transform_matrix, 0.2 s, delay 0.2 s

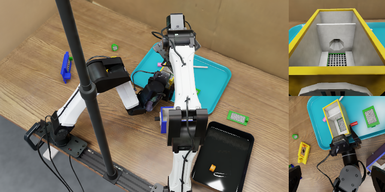R 369 -17 288, 39 26 -89, -30 -87 -39, 89. L 449 29 50, 96 4 -27, 4 -100 -1, 70. Camera -259 -285 1067, 48 29 -83, 51 -86 -1
right matrix: 0.873 -0.297 0.387 0.369 -0.412 -0.874 0.259 -0.017 0.261 -0.385 -0.885 0.288; gripper: 0.089
left matrix: 0.271 0.035 0.962 0.449 0.004 -0.999 0.035 0.029 0.963 -0.005 -0.271 0.050; gripper: 0.070

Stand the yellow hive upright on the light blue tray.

right matrix: 0.874 -0.296 0.387 0.369 -0.411 -0.874 0.260 -0.017 0.261 -0.386 -0.885 0.288; gripper: 0.090
left matrix: 0.281 0.028 0.959 0.448 -0.001 -1.000 0.029 0.029 0.960 -0.009 -0.280 0.046; gripper: 0.090
